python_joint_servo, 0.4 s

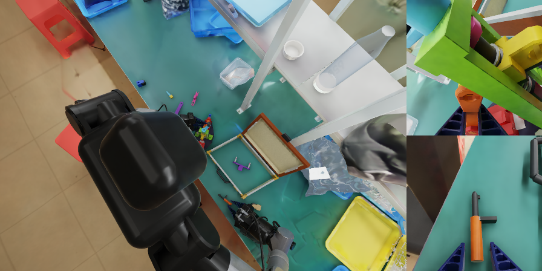R joints -30 -71 76 -66 -150 67 123, 159 -286 18, -24 78 -57, 96 29 0, 27. L joints 21 35 -30 -105 0 -13 125, 293 118 67, 77 -57 -28, -57 -43 -70, 14. Camera 118 -109 1044, 13 19 -97, 81 -58 0
right.servo_j([-0.532, -1.234, 1.324, -1.146, -2.611, 1.163, 2.142])
right.gripper.move(0.027)
left.servo_j([0.368, 0.616, -0.525, -1.829, 0.008, -0.226, 2.179])
left.gripper.move(0.014)

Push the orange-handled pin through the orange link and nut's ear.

right.servo_j([-0.532, -1.210, 1.328, -1.120, -2.604, 1.166, 2.133])
right.gripper.move(0.000)
left.gripper.move(0.000)
